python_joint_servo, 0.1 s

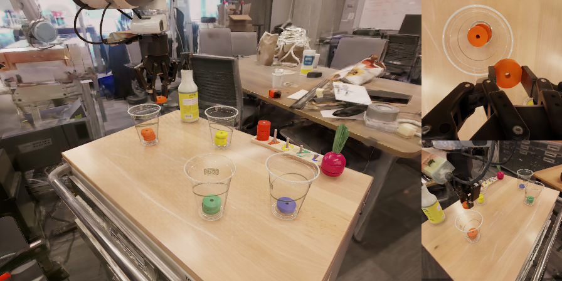R joints 24 21 -4 -104 3 126 111, 598 230 146, -2 2 -100, 100 -2 -2, 36. Camera 216 -332 355, 64 61 -47, 68 -73 -2
arm.servo_j([0.415, 0.366, -0.062, -1.816, 0.052, 2.201, 1.931])
arm.gripper.move(0.036)

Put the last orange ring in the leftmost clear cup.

arm.servo_j([0.458, 0.310, -0.061, -1.900, 0.014, 2.239, 2.011])
arm.gripper.move(0.026)
